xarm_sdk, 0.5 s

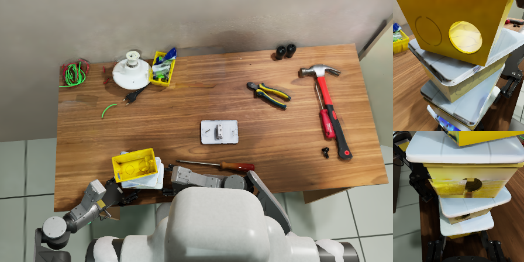R 226 151 25, 16 86 -49, 98 -18 0, 56. L 210 257 25, 59 -64 -49, -73 -68 0, 56. Camera 36 40 1146, 30 1 -95, 2 -100 -1
right.set_servo_cartesian([225.6, 151.5, 24.8, 179.6, -60.5, 80.2])
right.set_gripper_position(672)
left.set_servo_cartesian([210.3, 257.4, 24.7, 179.7, -60.4, -46.9])
left.set_gripper_position(678)

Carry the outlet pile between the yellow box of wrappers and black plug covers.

right.set_servo_cartesian([223.5, 157.7, 28.2, 180.1, -60.8, 79.8])
right.set_gripper_position(539)
left.set_servo_cartesian([210.9, 250.4, 28.6, 179.6, -60.6, -47.0])
left.set_gripper_position(645)
